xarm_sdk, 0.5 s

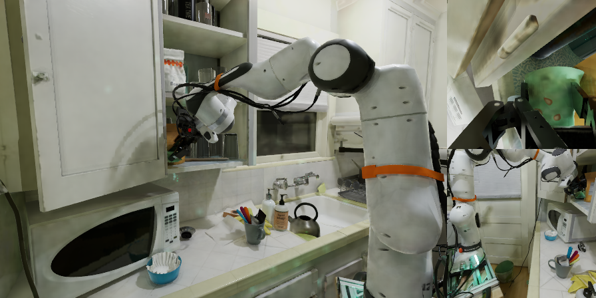R 723 -183 412, 74 10 -67, 53 -70 49, 50. Camera 170 557 519, 39 -92 -9, -92 -39 0
arm.set_servo_cartesian([723.5, -183.0, 412.4, 143.8, -34.4, 59.7])
arm.set_gripper_position(480)

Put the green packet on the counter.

arm.set_servo_cartesian([715.2, -179.0, 414.7, 146.3, -34.4, 58.3])
arm.set_gripper_position(88)
